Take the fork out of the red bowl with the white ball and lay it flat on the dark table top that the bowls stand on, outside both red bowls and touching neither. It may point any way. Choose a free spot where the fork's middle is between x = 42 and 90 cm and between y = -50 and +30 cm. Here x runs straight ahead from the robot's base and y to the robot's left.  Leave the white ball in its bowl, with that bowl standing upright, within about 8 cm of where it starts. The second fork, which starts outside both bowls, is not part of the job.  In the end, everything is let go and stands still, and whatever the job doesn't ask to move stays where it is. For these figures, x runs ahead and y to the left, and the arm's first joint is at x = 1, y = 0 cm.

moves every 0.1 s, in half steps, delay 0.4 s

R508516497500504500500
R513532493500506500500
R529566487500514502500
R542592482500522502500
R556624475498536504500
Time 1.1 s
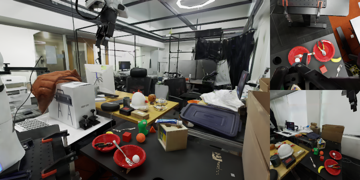C512 R457485414470594486442493581088e389416345

R562642472499546506500
R562652474499554508500
R562656476499560510500
R558654478499562510500
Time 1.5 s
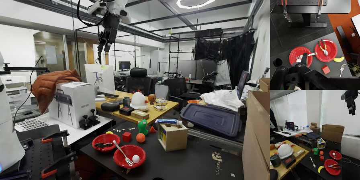C512 R462496412468594487448494585088e392416346

R558650480499566510500
R557646482499566510500
R557644484497568510500
R555644485497568510500
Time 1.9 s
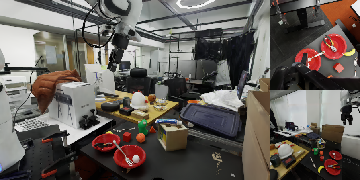C512 R471519407461592496473493596088e400418350

R555646487497566510500
R555652487497566508460
R555656487497566508460
R553660489497564508460
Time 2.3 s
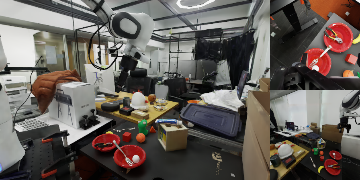C512 R479542403457590508505493600088e412421354

R551664489497562510460
R548666493497556510467
R548668497497550508476
R541654506497538506485
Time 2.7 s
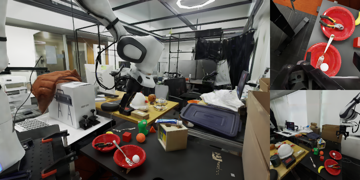C512 R486565401458588521537495593067e426429359

R534642515498530504493
R522614524500518502500
R517592527500512500500
R512562525502506500500
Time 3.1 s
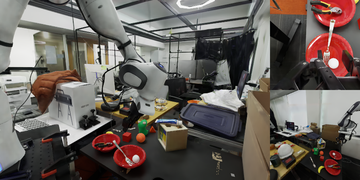C512 R490589398460587530559499581033e439440363

R512540523
R516520519
R517510514504504498500
R517504510504504498500
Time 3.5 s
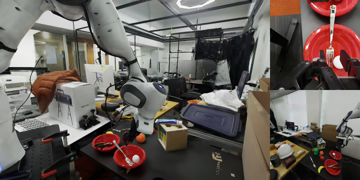C512 R489605400461587531564502577033e447450367

R515502509
R513502509
R513502507
R511502505
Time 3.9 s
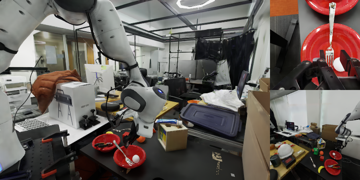C512 R490607401461587531564502577033e449452368

R508502503
R504502502
hold
hold
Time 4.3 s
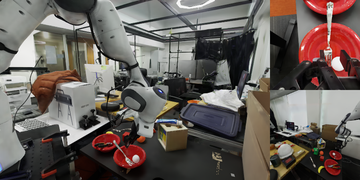C512 R491607402462587532565501576033e449453368

hold
hold
hold
hold
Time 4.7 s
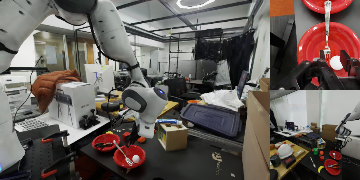C512 R491608402462586533566500575033e450454367

R495516509
R488532517500498500500
R477560530500496500500
R469582537500492500500
R467592537498494500500
R467592533
R474578527
R482562522
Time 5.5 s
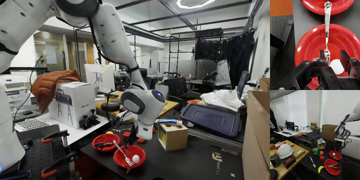C512 R489613405462586533564500576033e452457369

R490544517
R495532513
R497520508
R499514506
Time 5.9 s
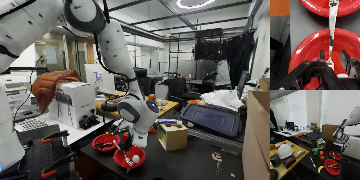C512 R483625409461586532564500577033e455465372

R500508504
R500504504
R500502502498498498467
R500502502498498498467
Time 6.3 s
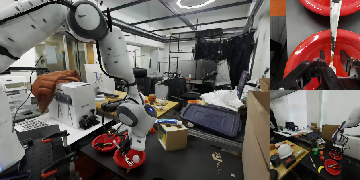C512 R482629411461586532564500577033e456469373

R500502500498498498470
R500500498498498498479
R502500496498498500488
R501498494500500500492
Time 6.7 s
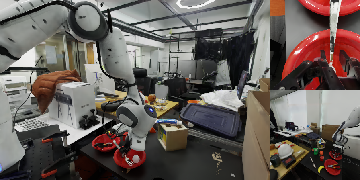C512 R482629411461586532563500577021e456469373

R499490492500500500492
R497480490500500500492
R495454488
R491430485
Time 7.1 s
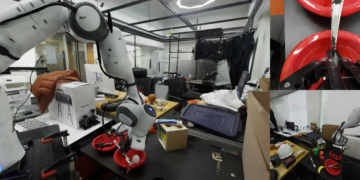C512 R482630412461587532563500578009e456469374

R496388484
R502356482
R526346477
R549350471497500506492
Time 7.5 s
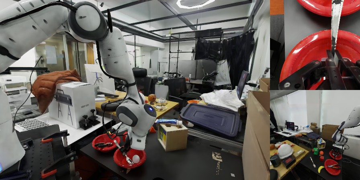C512 R483628412462587532563499578009e454466373

R561384464497500506492
R568418459495500507492
R555452465495500509492
R543476470495500509492
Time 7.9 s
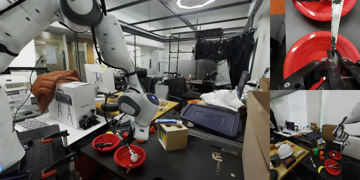C512 R490611411464587533563496578009e451457372

R522488478495500509492
R508496481497500508492
R498500484497500508492
R494498484497500508492
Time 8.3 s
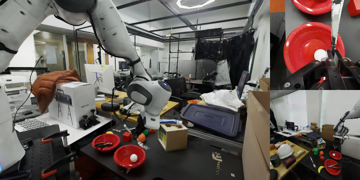C512 R501601408464587533563496578009e449453369

R494496484497500508492
R494494484497500508492
R497494488497502506492
R499496492
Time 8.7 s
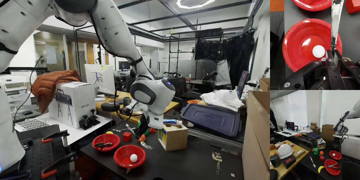C512 R502601407464587533563497578009e449453369

hold
R496500504
R497500506
R498500504
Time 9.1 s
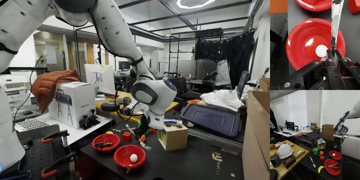C512 R502601405462587531563500578009e450453368

hold
hold
hold
hold
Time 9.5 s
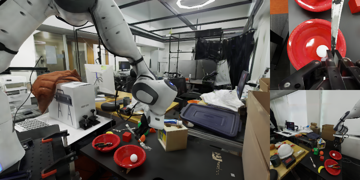C512 R501600405461587531563500578009e450454368

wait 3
R518500496
R533498491
R568498479495500494492
R595496469491500491492
R627500458482502482492
R646502454478502476492
R656512453471502469492
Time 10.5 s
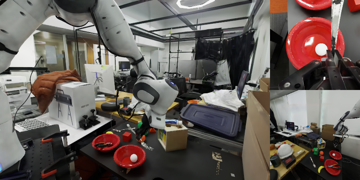C512 R505600404462587531563499578009e451455367

R660522454466502463492
R661544458464502461492
R657560463464502459492
R644592468466500461492
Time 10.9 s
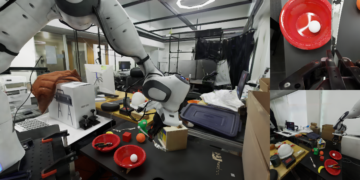C512 R525598396472593524564499577009e453459367

R632616471466500463492
R601632480473498472492
R577638489480498480492
R556622499489498485492
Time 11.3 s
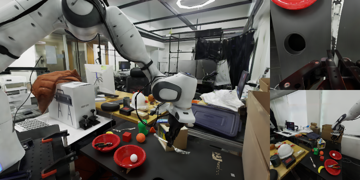C512 R546604389491599509566499576009e457470371

R546602502493498489492
R539574504495496490492
R535554505497496492492
R531536505497498492492
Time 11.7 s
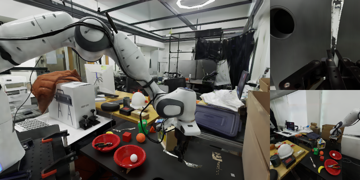C512 R555624386500600499566501575009e460487374

R526524503497498492492
R522514504497498494492
R520508504497498494492
R518502502497498494492
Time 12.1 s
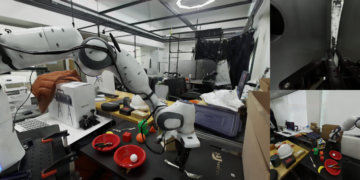C512 R557635386501600498566501575009e461500374

R516498502498498496492
R516498500498496496540
R514496501498496496540
R512496501498496496540
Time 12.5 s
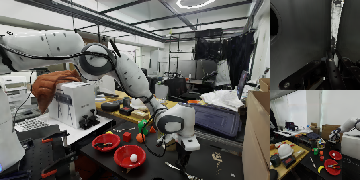C512 R558637386502600498566500575009e461503373

R510496501498498496540
R506486501498498498540
R502476502498498498540
R500450502498498498540
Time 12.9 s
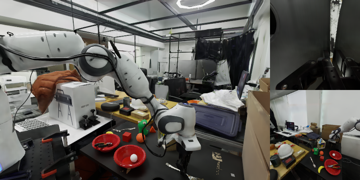C512 R559637386503600498566500575027e461504373

R496426502498498500535
R492394503500500500527
R482372500500500504518
R472366499499500506510
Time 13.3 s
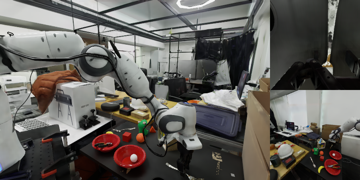C512 R561635386504600497565499576061e461502373

R461370496499498508500
R455394496499498508500
R453418494499498508500
R453448494499498508500
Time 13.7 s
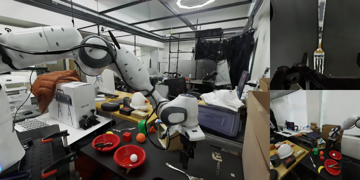C512 R566622387507600497566497575088e461495374

R455470494501498508500
R457484494501498508500
R461488496501496508500
R466488497501496506500
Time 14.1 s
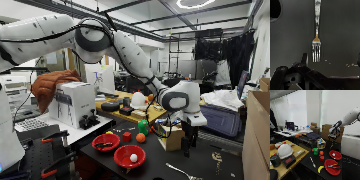C512 R565609387507600497566498575088e459484375

R468486499501496506500
R470486501
R472492497
R477502494
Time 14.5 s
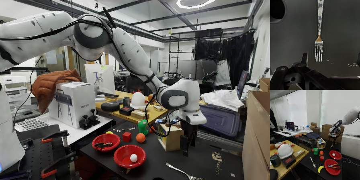C512 R564608386506600496566499575088e459481376

R485508493
R493510495
R500508498
R504504502
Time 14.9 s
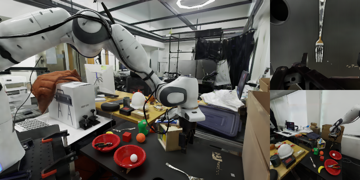C512 R561605387505600497565500576088e458478376

R508502503
R508502503
R508502503
R508502503
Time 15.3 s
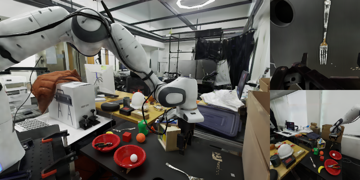C512 R559606386503600496565501576088e457477376

R508502503
R508502503
R506502503
R504504502
R504504502
R502506500
R502506500
R502504500
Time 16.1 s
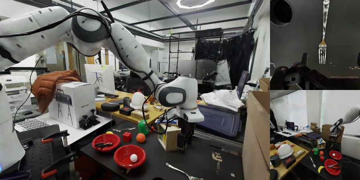C512 R560606386504600497565500576088e457478376

R502504500
hold
hold
hold
hold
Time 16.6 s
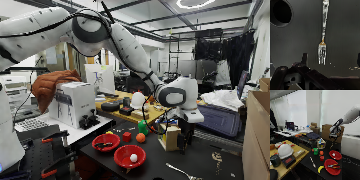C512 R560607387504600497565500576088e458478376

hold
hold
hold
hold
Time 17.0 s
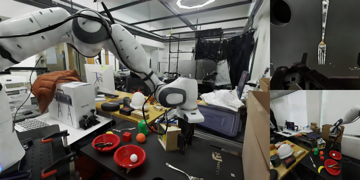C512 R560607387504600497565500576088e458478376

hold
hold
hold
hold
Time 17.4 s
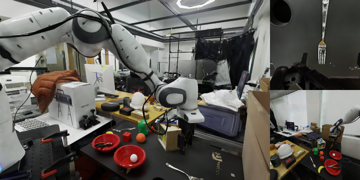C512 R560607386504600497565500576088e458478376

hold
hold
hold
hold
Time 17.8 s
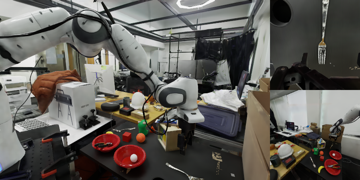C512 R560607386504600497565500576088e458478376

hold
hold
hold
hold
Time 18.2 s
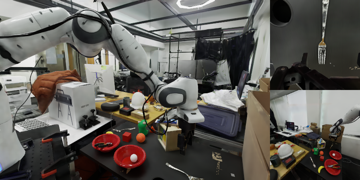C512 R560607386504600497565500576088e458478376

done
